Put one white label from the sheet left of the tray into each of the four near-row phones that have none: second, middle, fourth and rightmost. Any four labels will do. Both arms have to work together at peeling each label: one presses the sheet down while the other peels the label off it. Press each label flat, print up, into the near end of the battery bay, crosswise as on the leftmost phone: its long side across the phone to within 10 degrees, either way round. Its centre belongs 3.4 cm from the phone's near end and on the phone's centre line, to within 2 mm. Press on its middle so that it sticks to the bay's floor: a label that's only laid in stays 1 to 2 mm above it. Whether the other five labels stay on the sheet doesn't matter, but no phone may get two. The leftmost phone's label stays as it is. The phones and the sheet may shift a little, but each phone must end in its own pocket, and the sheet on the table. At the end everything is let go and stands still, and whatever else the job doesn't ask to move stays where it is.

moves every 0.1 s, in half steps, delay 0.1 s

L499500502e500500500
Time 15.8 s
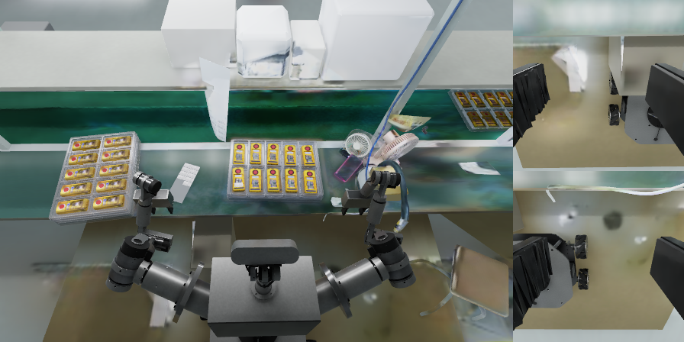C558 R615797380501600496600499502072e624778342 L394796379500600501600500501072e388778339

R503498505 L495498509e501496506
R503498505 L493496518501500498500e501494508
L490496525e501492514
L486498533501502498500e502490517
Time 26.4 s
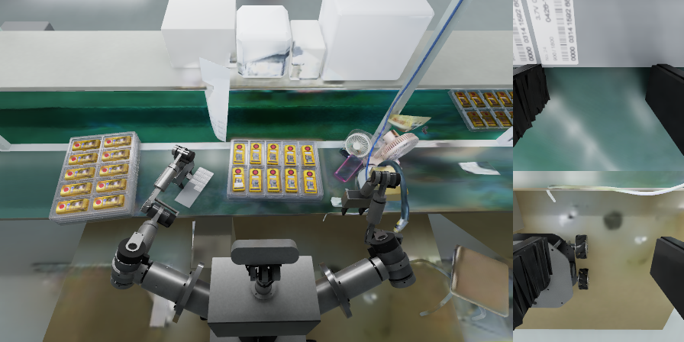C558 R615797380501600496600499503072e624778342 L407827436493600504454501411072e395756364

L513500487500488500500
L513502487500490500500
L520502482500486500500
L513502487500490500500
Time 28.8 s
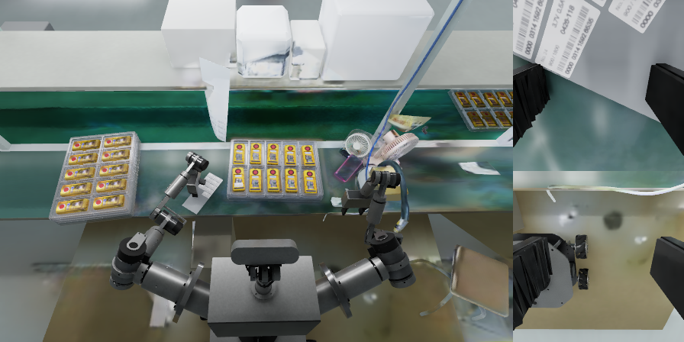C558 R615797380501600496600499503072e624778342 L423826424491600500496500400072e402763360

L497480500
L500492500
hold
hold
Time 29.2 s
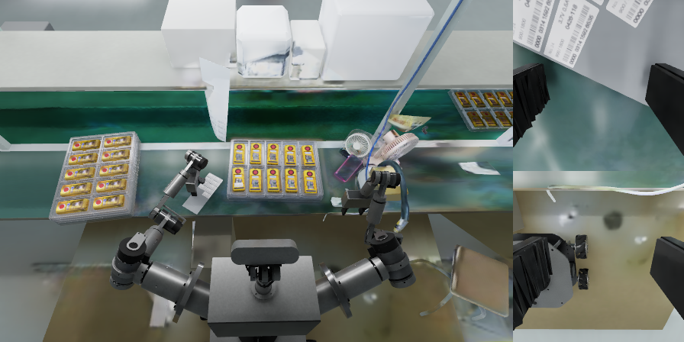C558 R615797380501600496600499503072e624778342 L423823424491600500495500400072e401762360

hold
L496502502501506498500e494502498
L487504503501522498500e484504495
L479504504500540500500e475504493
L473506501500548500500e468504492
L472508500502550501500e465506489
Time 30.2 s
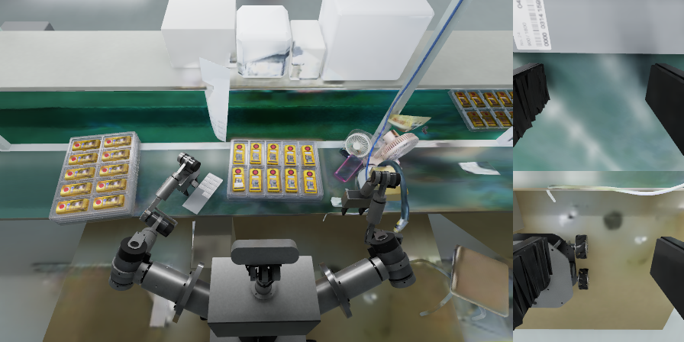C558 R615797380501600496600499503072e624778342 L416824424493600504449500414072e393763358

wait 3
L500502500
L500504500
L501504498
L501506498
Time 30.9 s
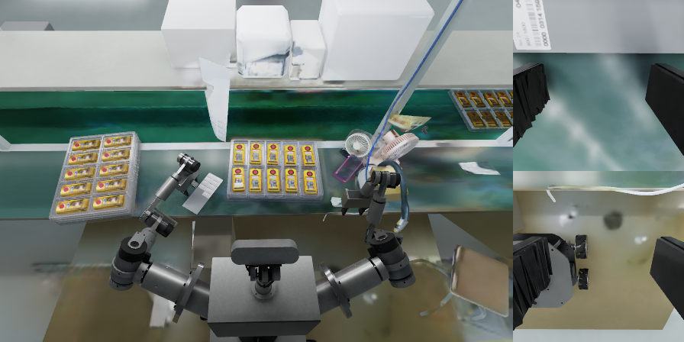C558 R615797380501600496600499503072e624778342 L416825424493600504449500414072e393764357

L500506500
L498504499
L500504497
L500506497
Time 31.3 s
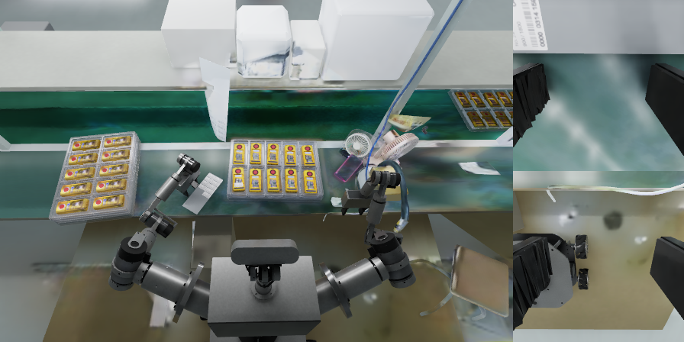C558 R615797380501600496600499503072e624778342 L416825424493600504449500414072e393764357

L500504500
L500504500
L500504500
L500506500
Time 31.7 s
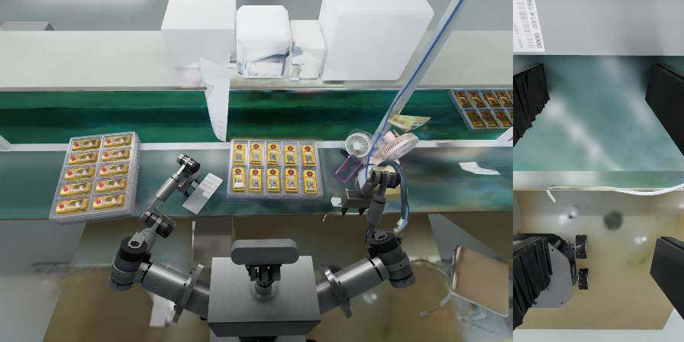C558 R615797380501600496600499503072e624778342 L416826424494600505449501414072e392764357

L500506500
L498506499
hold
hold
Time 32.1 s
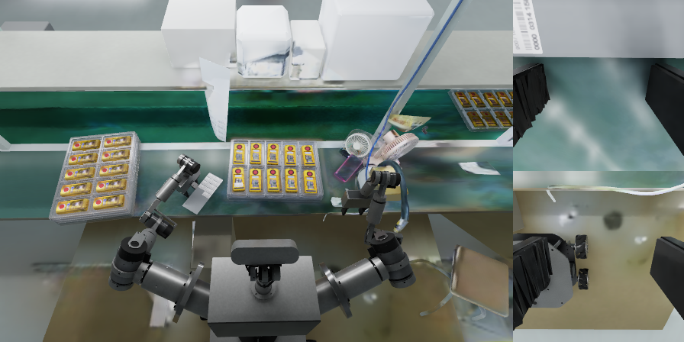C558 R615797380501600496600499503072e624778342 L416827424494600505449501414072e393764357

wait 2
L504500498
L507500495
L513500487500496500500
L518500481500488500500
L521500481500484500500
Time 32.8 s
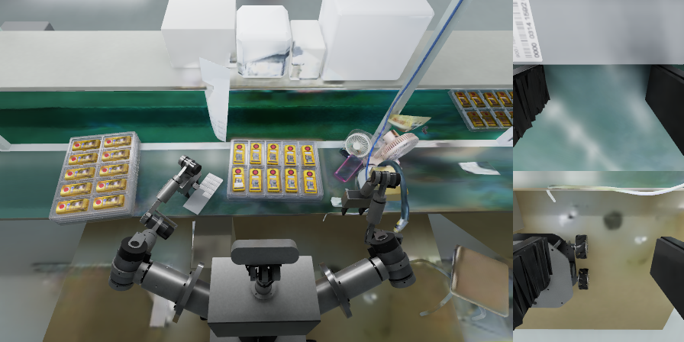C558 R615797380501600496600499503072e624778342 L417827422494600505450501413072e393765356

L520500482500486500500
L513500487500490500500
L513502490500490500500
L514502489500490500500
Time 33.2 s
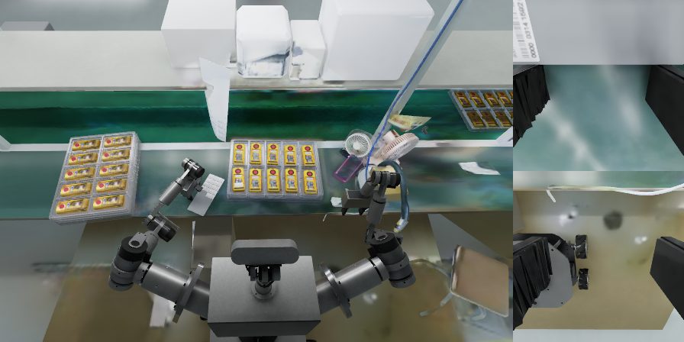C558 R615797380501600496600499503072e624778342 L421827419492600504460500408072e395767354

L516500487500490500500
L514500489500492500500
L513500490500492500500
L512500492500492500500
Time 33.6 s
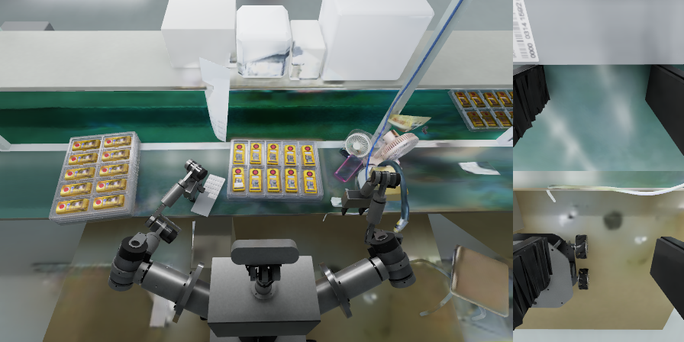C558 R615797380501600496600499503072e624778342 L424827416492600503467501406072e397769353

L509500495501494498500
L507500495500494497500
L504502495
hold
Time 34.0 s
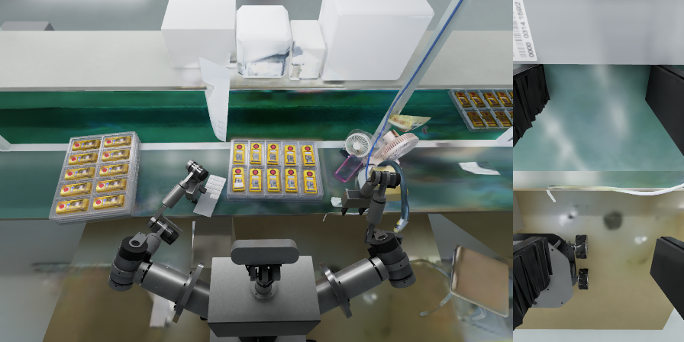C558 R615797380501600496600499503072e624778342 L426827415493600503471501404072e398769353

L499488502
L496476502
L496472502
L499480502
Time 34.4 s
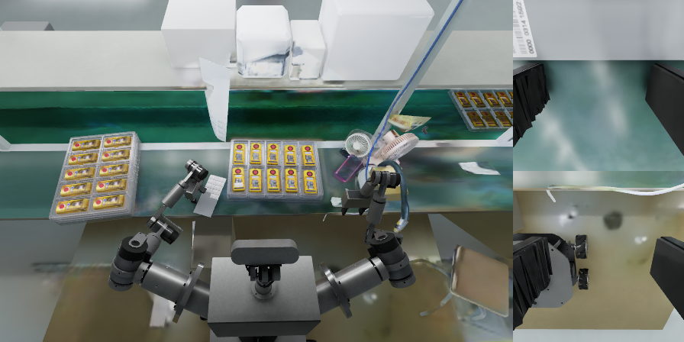C558 R615797380501600496600499503072e624778342 L425825414493600502472500404072e398769353

L500492503
hold
hold
hold
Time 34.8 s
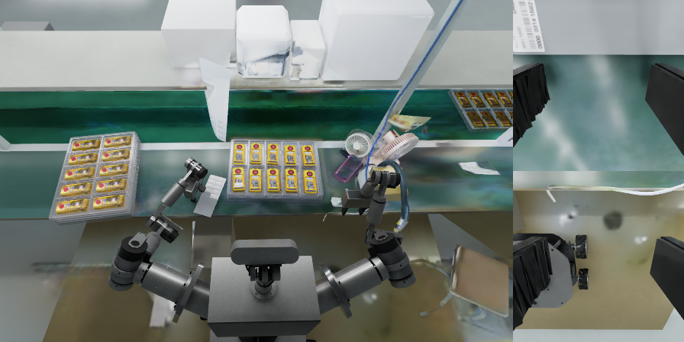C558 R615797380501600496600499503072e624778342 L425823415493600502472500404072e398768354

R495502503e496502499
R477508515504498498500e486504501
R455516530509496495500e473506501
R431522544512494494500e459508503
R405524554518490494500e448508504
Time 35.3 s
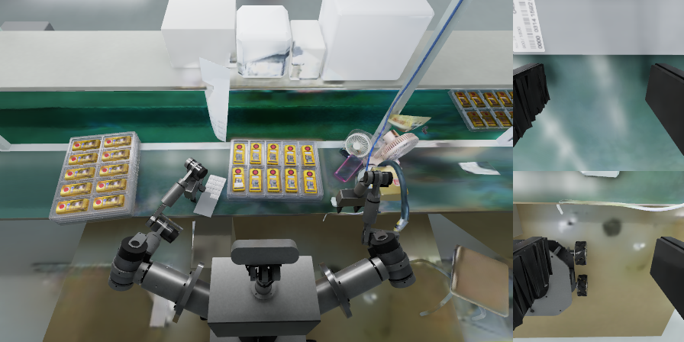C558 R609800385504600502600496504072e620779342 L425823415493600502472500404072e398768354

R378522558522486495500e439508505
R354516559527484496500e432506504
R332510554533482498500e429504502
R311502542536480503500e429502499
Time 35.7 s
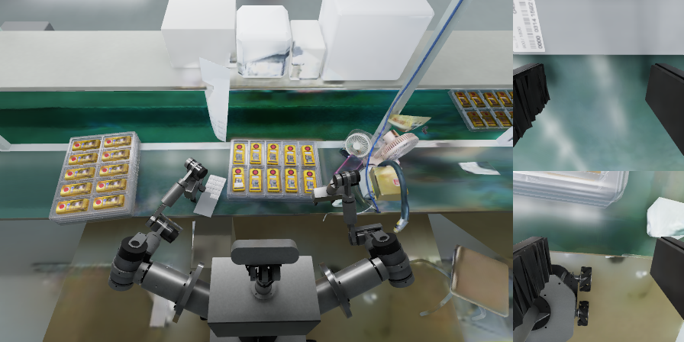C558 R580804399506598521599491512072e606780343 L425823415493600502472500404072e398768354

R294490528538476507500e427498498
R285480511540474512500e427494498
R284470490540472514500e431492496
R291466469536470516500e437490495
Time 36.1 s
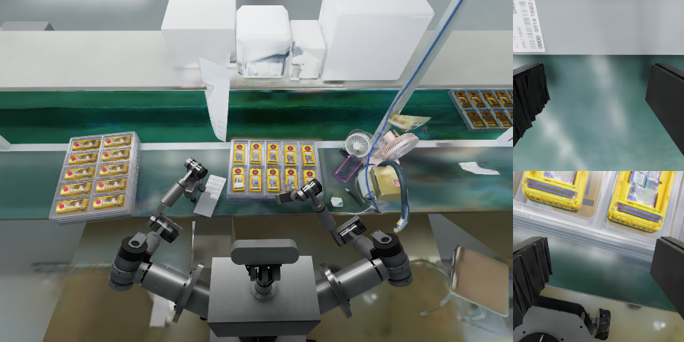C558 R536801403493587549596493526072e591780342 L425823415493600502472500404072e398768354

R303464451533470519500e443488495
R323464439530472520500e451488494
R351470433525474517500e458490494
R382474435520476514500e465490495
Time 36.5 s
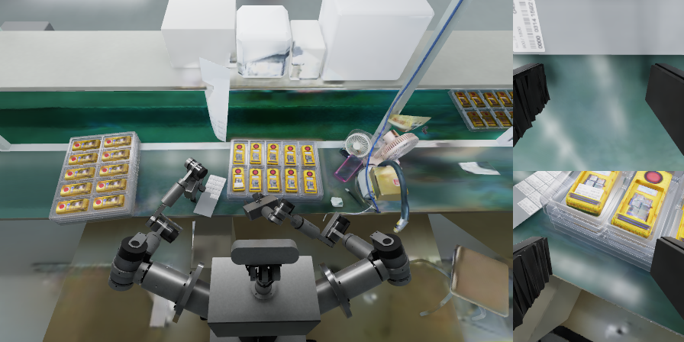C558 R495793393470571564590498544072e579778341 L425823415493600502472500404072e398768354

R418480449512482510500e475492495
R454490471506490505500e486496499
R483496489e496498499
hold
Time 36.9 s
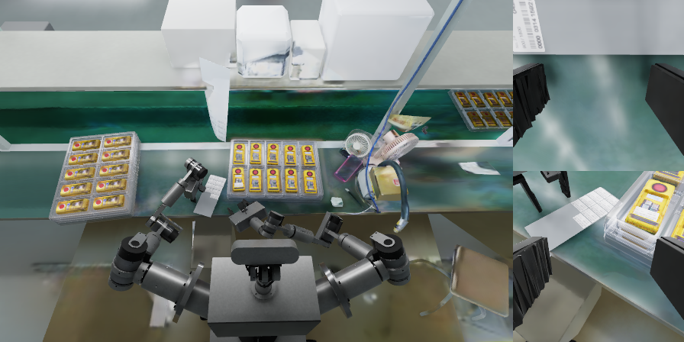C558 R480790384458563566584500554072e575776340 L425823415493600502472500404072e398768354

hold
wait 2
R496502502e501502498
R485506506502498501500e500500497
R471512513503496505500e497500497
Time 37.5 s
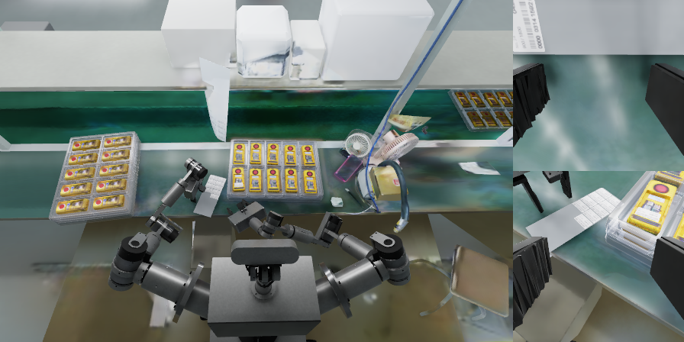C558 R479790384458563566584500554072e574776340 L425823415493600502472500404072e398768354

R461518520503494505500e495500496
R453524523505492504500e489498494
R444530527506492505500e489498494
R442536527508490506500e488498493
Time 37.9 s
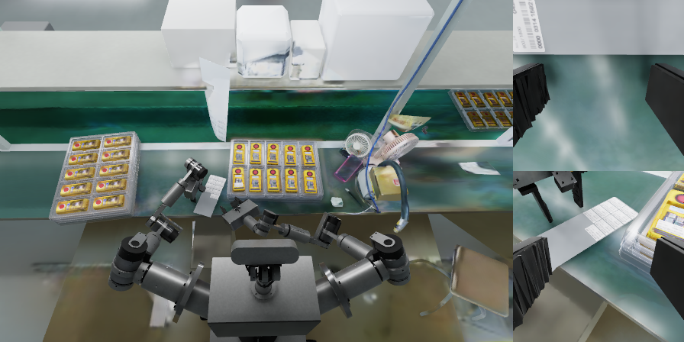C558 R469794389452558566581501559072e573776339 L425823415493600502472500404072e398768354

R443542526508488506500e489498491
R445546523506488505500e488498493
R448546520506488505500e486498491
R452548518508486506500e489498491
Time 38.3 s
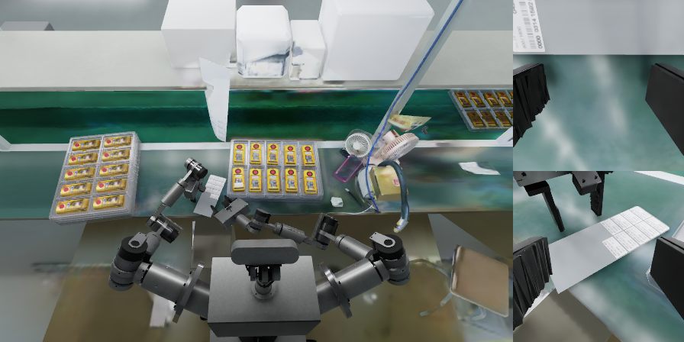C558 R456803394443551564575502566072e570776338 L425823415493600502472500404072e398768354

R460546511508486506500e491498492
R470548509506488505500e491498492
R473544504506488505500e489498491
R480538502505490504500e491498492
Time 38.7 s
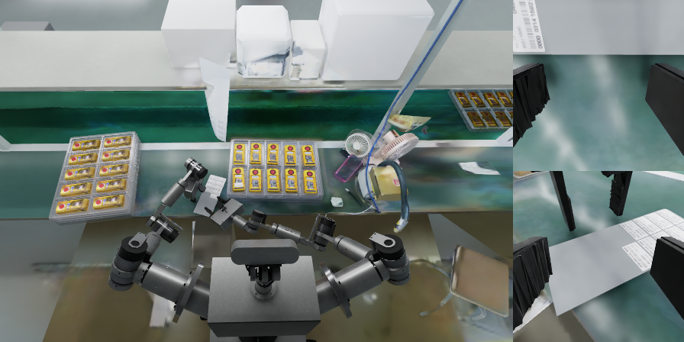C558 R447813397434544560568502573072e568775336 L425823415493600502472500404072e398768354

R486532499503492503500e491498495
R491522498503494503500e494498498
R496512499e497498497
R498506499e498498499
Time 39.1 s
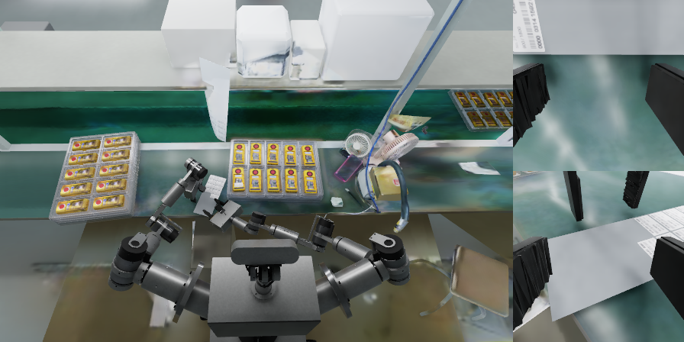C558 R444818396430541558564501577072e567775335 L425823415493600502472500404072e398768354

hold
hold
hold
hold
R500504500500500500460
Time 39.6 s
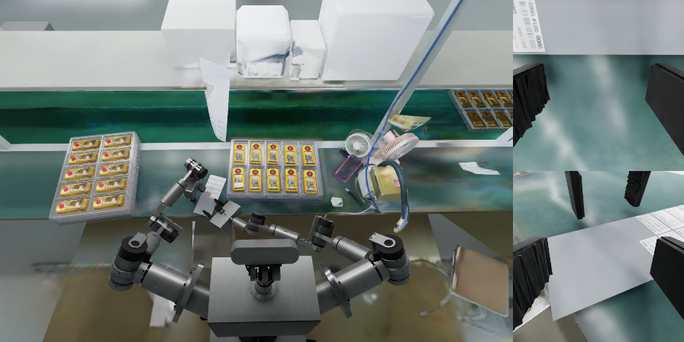C558 R444819396429541558564501577072e566775335 L425823415493600502472500404072e398768354

R500508500500500500460
R500508500500500500460
R500506500500500500465
R500506500500500500488
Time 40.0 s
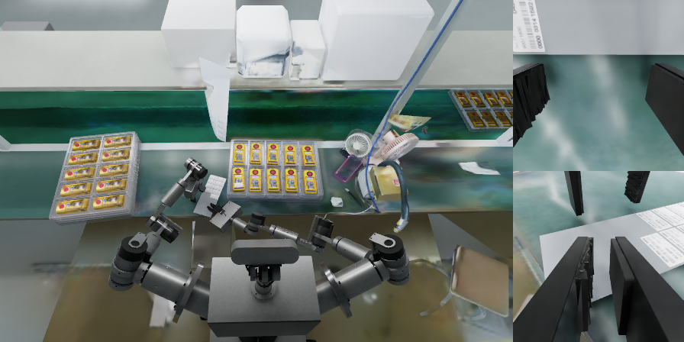C558 R444820396429541558564501577006e566775334 L425823415493600502472500404072e398768354

R500506500
R501506498
R500504500
R500504500
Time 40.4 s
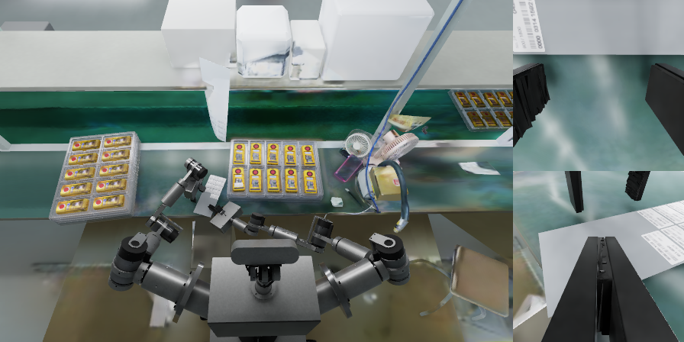C558 R444821396429541558564501577000e566775334 L425823415493600502472500404072e398768354

R500504500
R500506500
R498504499
R500504497
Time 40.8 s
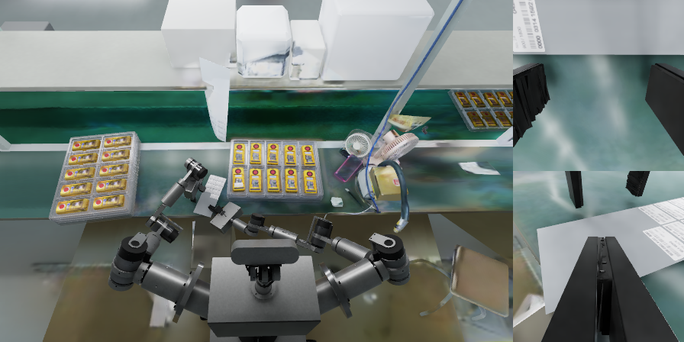C558 R444822396429541558564501577000e565775334 L425823415493600502472500404072e398768354

R500504500
R500506500
R500504500
R500502500
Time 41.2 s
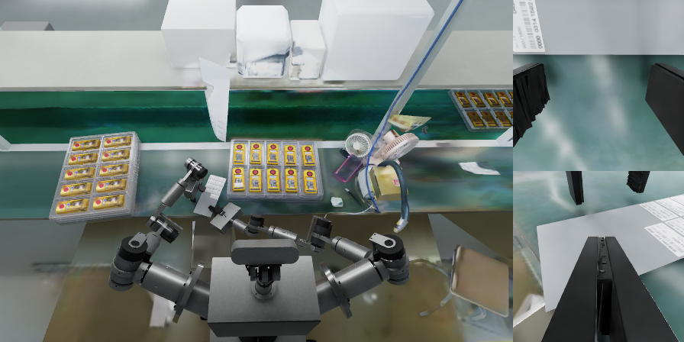C558 R444823396429541558564501577000e565774334 L425823415493600502472500404072e398768354

hold
hold
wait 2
R500502500
R500504500
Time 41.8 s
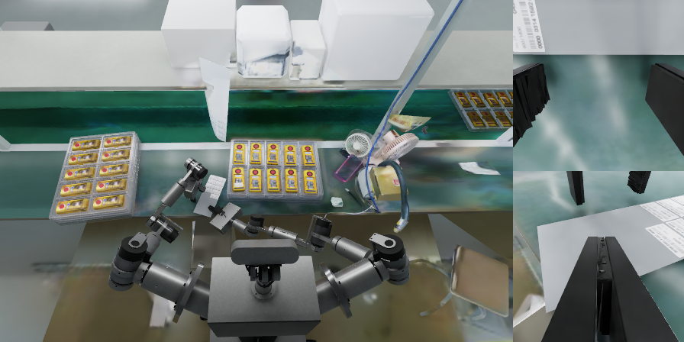C558 R444823396429541558563501577000e565774335 L425823415493600502472500404072e398768354

hold
hold
hold
hold
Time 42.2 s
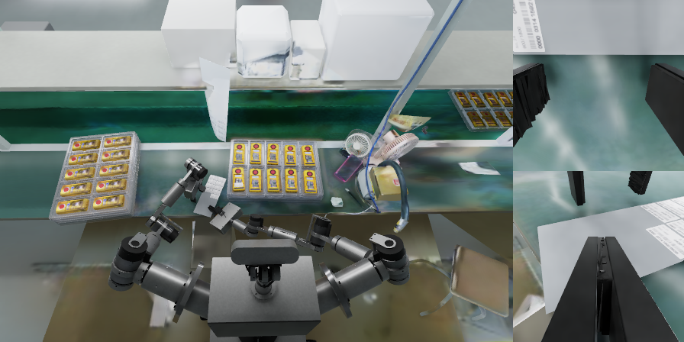C558 R444823396429540558563500577000e565774335 L425823415493600502472500404072e398768354

L521488499496500492500e502494507
L571460496490500468500e505480522
L603430496487502453500e506470531
L582434500490502461500e505474525
L536468501495500483500e502488510
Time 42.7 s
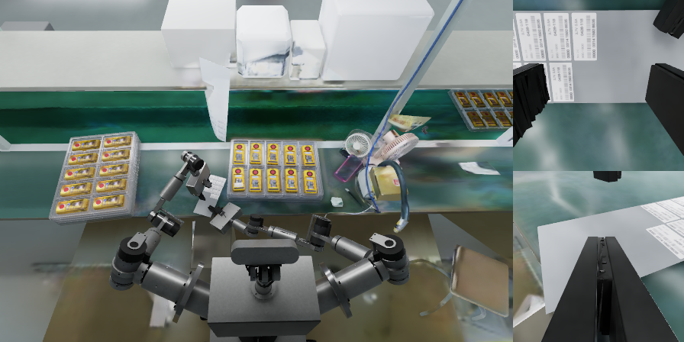C558 R444823396429540558563501577000e565774335 L441813414517598495471500404072e399764358

L504494501
hold
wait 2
L517526498499500492500e501508493
L548574498495500478500e502522481
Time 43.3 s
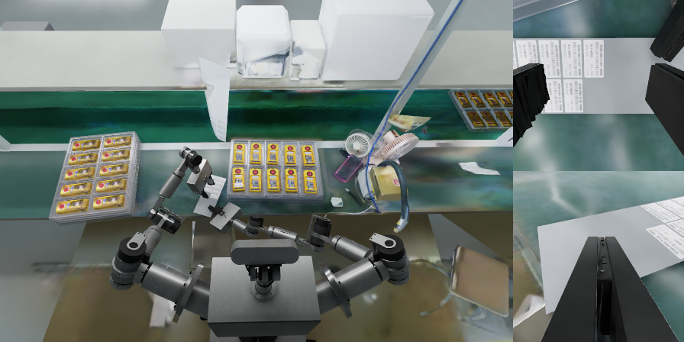C558 R444823396429540558563501577000e565774335 L444811414522597494471501404072e399763359

L548584498492498478500e504520483
L519542495495498491500e502510491
L501506496
hold
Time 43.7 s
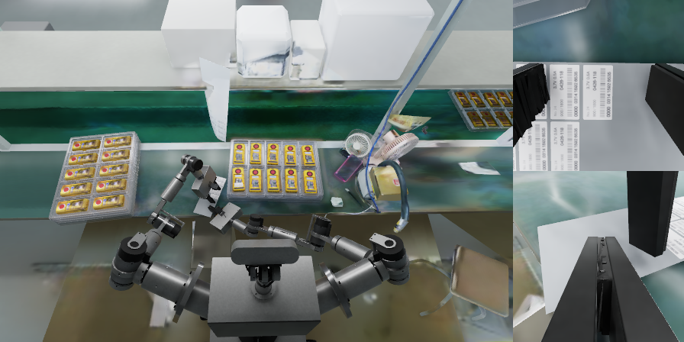C558 R444823396429540558563501577000e565774335 L450823414533594491473500404072e400766356

hold
hold
L503504500500500500460
L503506500500502500460
L503506497500502500484
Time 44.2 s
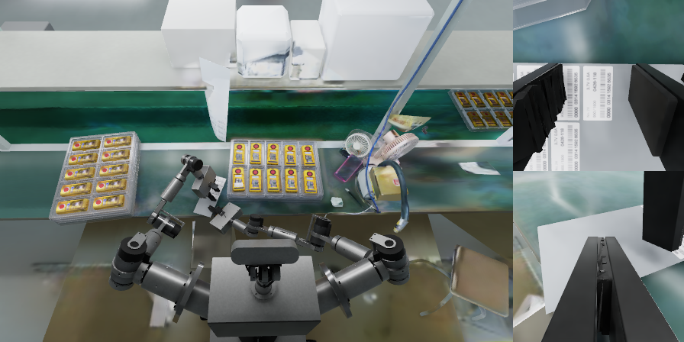C558 R444823396429540558563501577000e565774335 L450824413533594490472500404041e400766356

L503506497500500500495
L501506498
hold
hold
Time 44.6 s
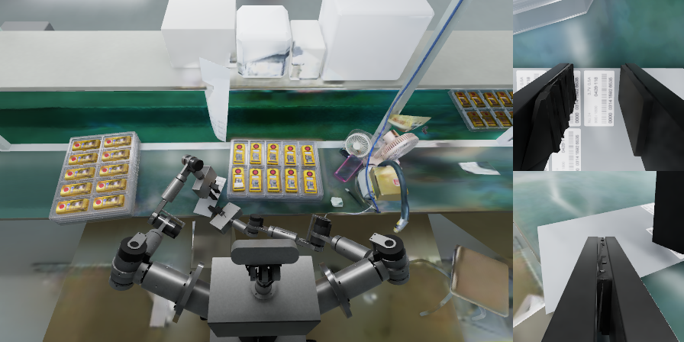C558 R444823396429540558563501577000e565774335 L451824413533594491472500404031e400766356

hold
L500502500
L501504498
L500504500
L500506500
L500506500
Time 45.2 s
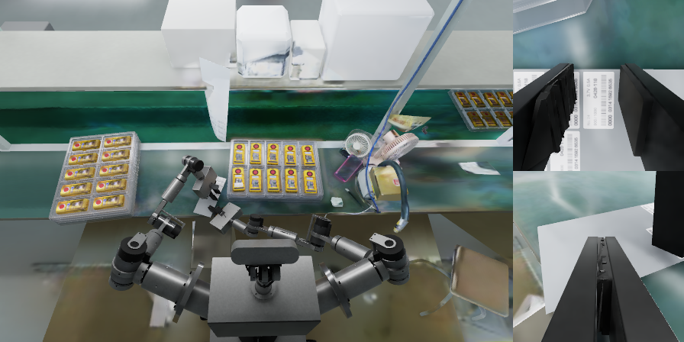C558 R444823396429540558563501577000e565774335 L452825413534594491472500404031e400767356

L500504500
L500504500
L500504500
L500506500
L500506500
hold
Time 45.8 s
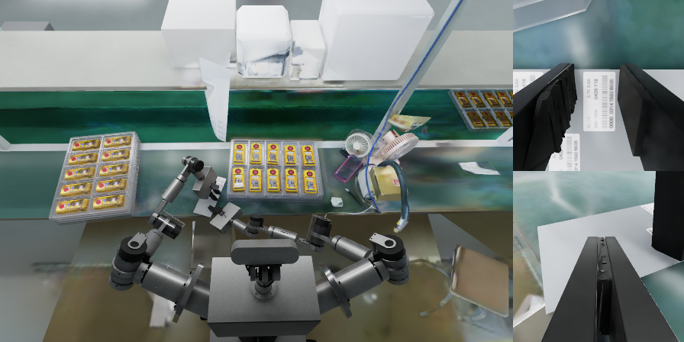C558 R444823396429540558563501577000e565774335 L452826413534594491472501404030e400767356

hold
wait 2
L500502500500500500487
L501502498500500500487
L498502499502500501492
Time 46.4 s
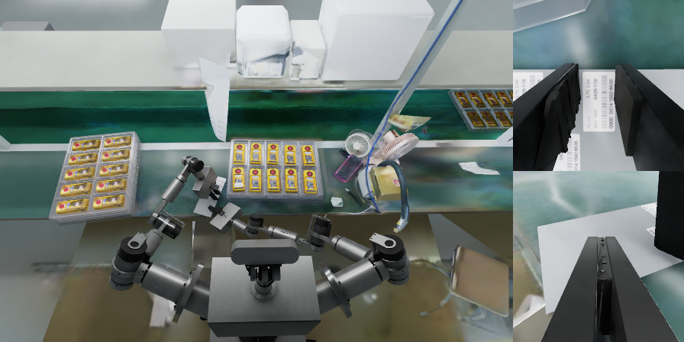C558 R444823396429540558563501577000e565774335 L452826413534594490471501404023e400767356

L497502500502500501495
L498500499500500500495
L500500500500500500495
L500500500500500500505
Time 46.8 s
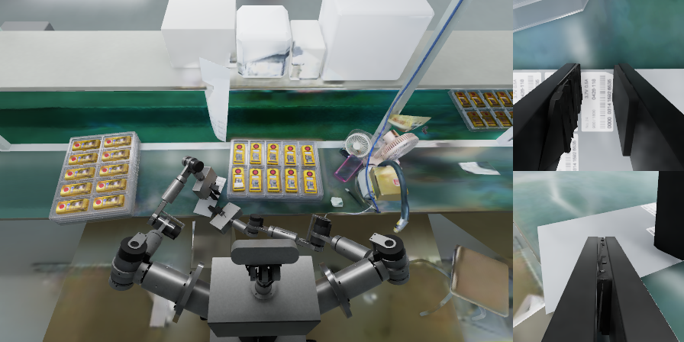C558 R444823396429540558563501577000e565774335 L452826413533594491471501404022e400767356

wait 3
L500490500500500500509
L500476500
L500472500
L500480500
L502492501
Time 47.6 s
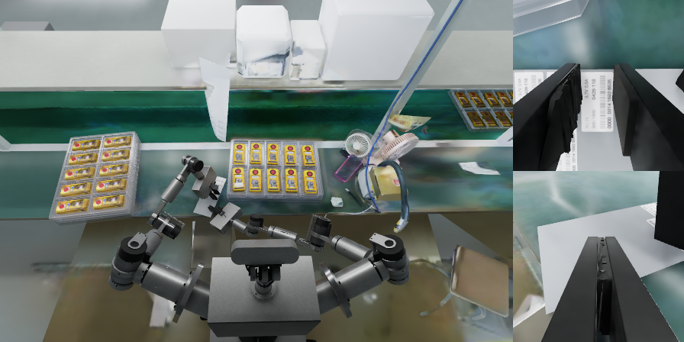C558 R444823396429540558563501577000e565774335 L451823412533594491471500404022e400767356

hold
hold
hold
L502458501e500488513
L503380503e502464533
